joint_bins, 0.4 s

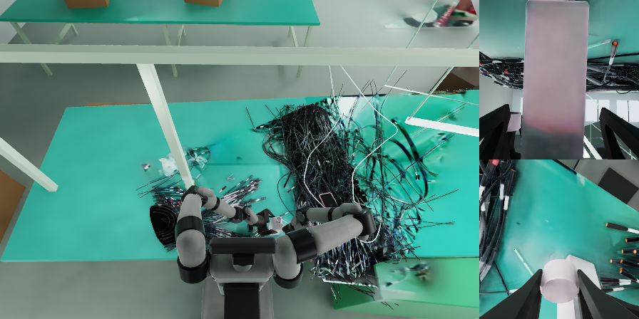R joints -79 64 -118 -109 -93 -33 -14, 208 -264 118, 1 0 -100, -48 88 0, 30. L joints -61 1 -120 -76 -117 16 -4, 268 -188 98, 4 -81 -58, 100 5 1, 81. Camera -189 27 1374, 56 -3 -83, -2 -100 2

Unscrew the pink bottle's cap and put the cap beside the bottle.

176 106 142 163 118 150 124 57 114 145 123 110 126 136 128 232
